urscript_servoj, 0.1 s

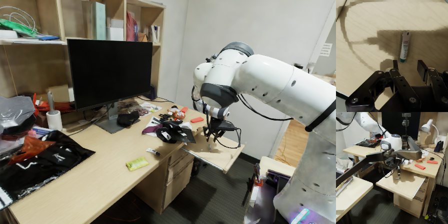R joints 14 72 -54 -110 88 134 -34, 425 -399 -16, 5 -8 -100, 83 56 0, 40. Camera 178 585 590, 47 -78 -42, -83 -55 10
servoj([0.2416, 1.2577, -0.9365, -1.9273, 1.5279, 2.3385, -0.5957])
rq_move(138)

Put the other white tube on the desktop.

servoj([0.2409, 1.2663, -0.9248, -1.9279, 1.5402, 2.3487, -0.6037])
rq_move(139)
